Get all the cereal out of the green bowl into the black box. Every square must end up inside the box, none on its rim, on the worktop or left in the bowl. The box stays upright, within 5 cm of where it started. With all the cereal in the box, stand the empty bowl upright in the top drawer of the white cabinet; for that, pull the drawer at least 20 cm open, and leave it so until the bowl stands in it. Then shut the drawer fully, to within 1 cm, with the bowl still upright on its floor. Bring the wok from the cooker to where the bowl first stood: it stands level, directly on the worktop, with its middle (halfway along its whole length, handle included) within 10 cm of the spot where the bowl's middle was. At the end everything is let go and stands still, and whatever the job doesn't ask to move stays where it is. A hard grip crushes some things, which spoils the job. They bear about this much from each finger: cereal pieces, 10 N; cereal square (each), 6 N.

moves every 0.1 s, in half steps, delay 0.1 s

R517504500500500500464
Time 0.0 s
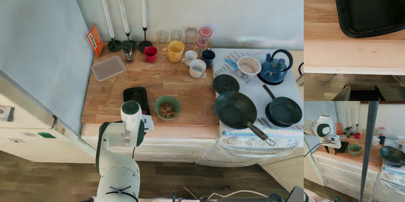C564 R477761327496600498600504502079e480642222

R534508499498500499464
R562514499497500501479
R588520497496498501500
R594520497
R598522499496498501500
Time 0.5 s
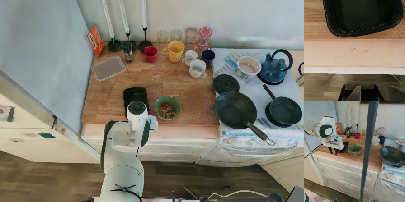C564 R484763326495600497600505500044e481642223

R597522503496496501500
R598520505496496501500
R580516509
R581516510496496501500
R586516509496496501500
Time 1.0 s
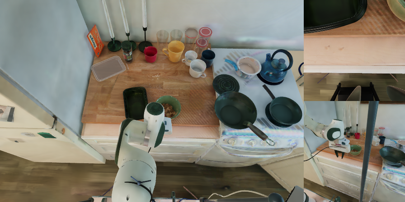C564 R500767325494600494600506500044e484642227

R595518508496496501500
R580516507496496499500
R585516507494496498500
R587518506494496500500
R598518505494496500500
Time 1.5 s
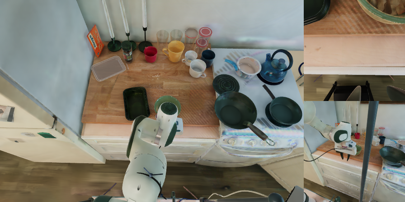C564 R514770325494599492600506500044e487643233

R583516504496496501500
R586516503494496500500
R588516504494496500500
R596518504493494502500
R578514502493496502500
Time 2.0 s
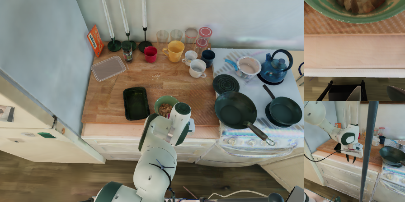C564 R529773325494599490600506500044e491644239

R571520502493496502500
R561522501493496502500
R555522500493496502500
R540526501493496502500
R527528501496496501500
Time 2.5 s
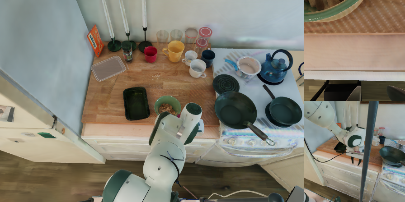C564 R541777325493599488600507500044e495647246

R516522502
R511516504
R511510506
R513508507
R511508506
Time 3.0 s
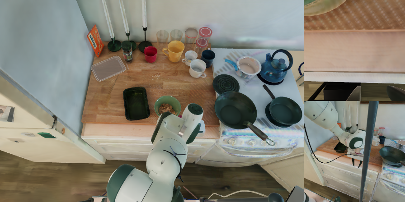C564 R542781324493599485600507500044e497648249

R511510506
R511510506
R511510506
R511510506
R509510505
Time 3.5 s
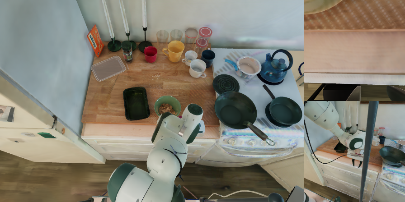C564 R542783324493599485600507500044e497649250

R509510505
R509512505
R509512505
R508512503
R508514503
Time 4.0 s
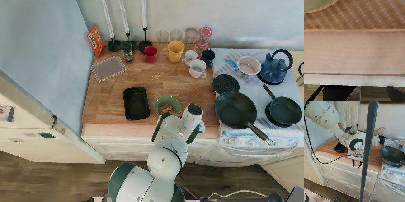C564 R542784324493599485600507500044e498649251

R508514503
R508514503
R508514503
R508514503
R506514500
R506514500
R504514499
R503514499
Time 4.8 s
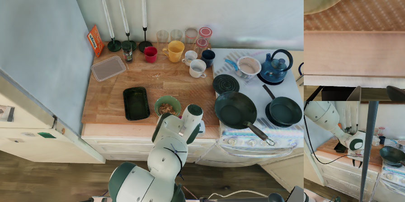C564 R543784325494599486600507501044e498649251

R501514496
R501514496
R501514496
R501514496
R501514496
R501514496
R495520490
R491528482
R487534476
R484542469
R478548460
R474554455
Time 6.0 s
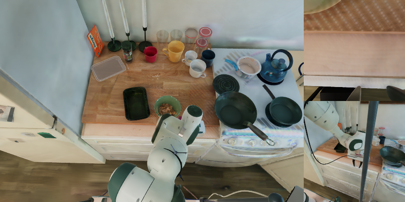C564 R543784325495599488600505502044e498649250

R473554444492500504500
R473552433490500505500
R471552420489500507500
R471550407487500506500
R470550394485502507500
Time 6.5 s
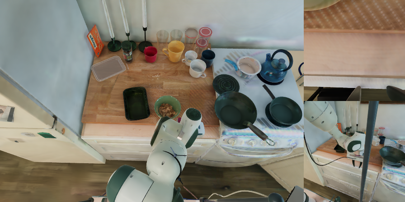C564 R543784324497600492600504502044e497648248

R468550382485502507500
R466548373485502507500
R466548369485502507500
R465548366483500507500
R463548364483500507500
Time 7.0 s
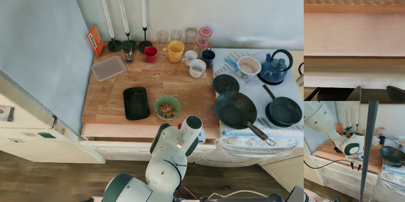C564 R543784315497600493600504502044e495646242

R461546365485500507500
R460546367484502509500
R460546367484502509500
R458544368484500509500
R458544368487500508500
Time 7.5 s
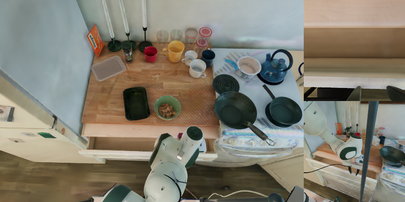C564 R543784302497600492600503502044e493643233

R455544369487500508500
R455544369487502508500
R453542369486502510500
R453542371486502510500
R451540370486500510500
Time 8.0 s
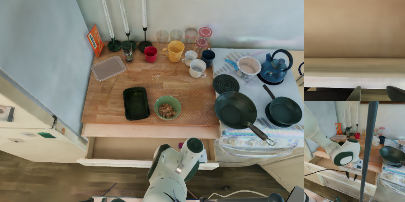C564 R543784289498600492600503502044e490642224

R450540372486500510500
R448540371488500511500
R447540373488502511500
R445538374488502511500
R444538383488502511500
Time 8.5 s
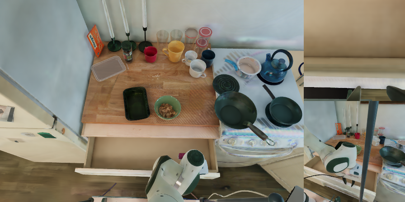C564 R542784276498600491600502502044e486642215

R444538389487502512500
R445538404487502512500
R445538417487502512500
R458524438487500512500
R473512456486500514500
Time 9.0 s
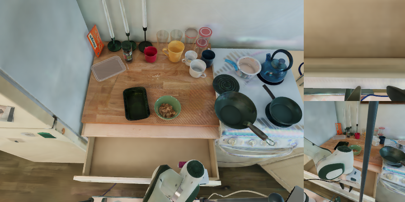C564 R542784267499600491600501502044e481643208

R485500469486500514500
R495488479487502512500
R498482487490504511500
R502474494492502510500
R502464501493502508500
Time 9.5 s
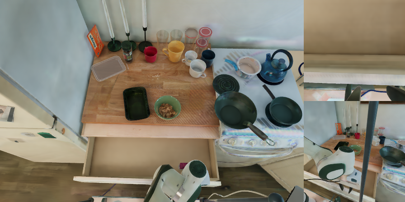C564 R542784264496599488600504502044e481643208

R502452507495502507500
R499440515
R497430520
R494438517
R492450512
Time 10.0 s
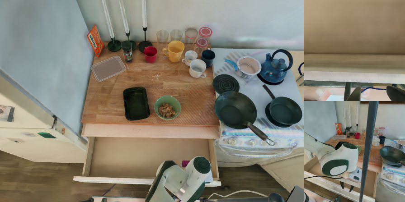C564 R544779266494599486600506502044e481643208

R490464505
R487470500
R487474500
R487474500
R489476500
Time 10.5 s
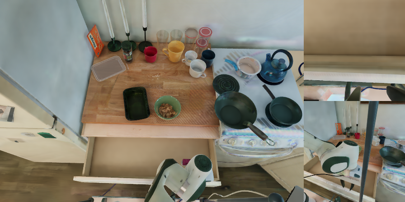C564 R544777267494599486600507502044e480643206

R492482499
R494490498
R497498497
hold
R501506498
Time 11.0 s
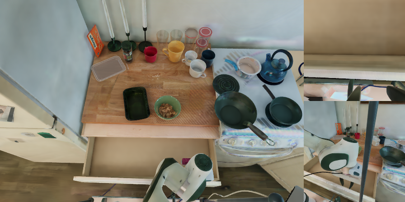C564 R543773267493599486600508502044e478644203

R501506498
R501506498
R501506498
R501506498
R501506498
R500504500
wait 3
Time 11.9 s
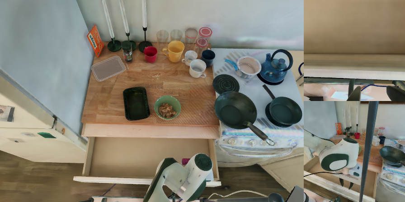C564 R542774267492599486600508501044e479644204

hold
R498492516501502496500
R493486531502502494500
R481468565501506490500
R473454594502510488500
R463438621503512486500
R459430632503514486500
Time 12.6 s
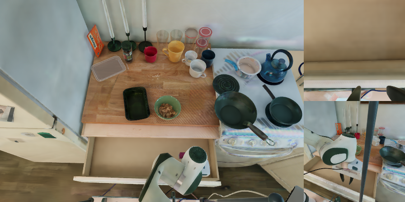C564 R539771276497599486600503497044e478644205

R456428635500516487500
R456428635500518487500
R457436638498518489500
R459442638496518488500
R458450642496520488500
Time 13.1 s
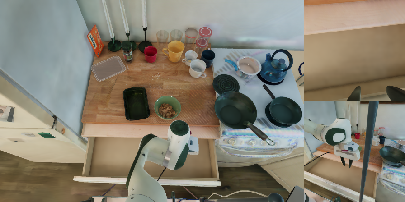C564 R530758301506599490599493488044e478643210

R459458647496520488500
R457468650496520488500
R458474653496520488500
R462484654494520487500
R466492656493520485500
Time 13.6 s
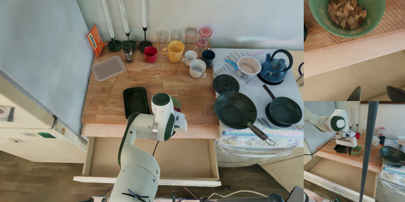C564 R520750328514599491596485476044e482642226

R468502656493520483500
R469508659493520483500
R472512651493518483500
R474514644495518483500
R482512627495516485500
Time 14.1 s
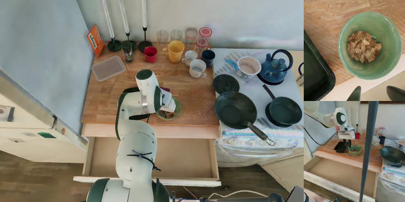C564 R510750355522597489590476465044e487647248

R485510614494514487500
R492506595494512487500
R497504580495510490500
R502502560495508490500
R506500543496506492500
